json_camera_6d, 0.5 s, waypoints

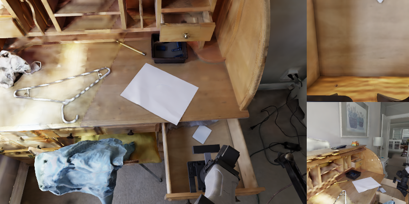R 186 321 728, -1 35 94, 100 -5 4, 74. Camera 912, 0 -49 -87
{"arm": {"position": [0.186, 0.321, 0.728], "rotation": [-0.063, -0.935, 0.349, 0.998, -0.054, 0.035], "gripper": 0.074}}

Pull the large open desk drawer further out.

{"arm": {"position": [0.185, 0.349, 0.718], "rotation": [-0.063, -0.910, 0.409, 0.998, -0.053, 0.037], "gripper": 0.074}}
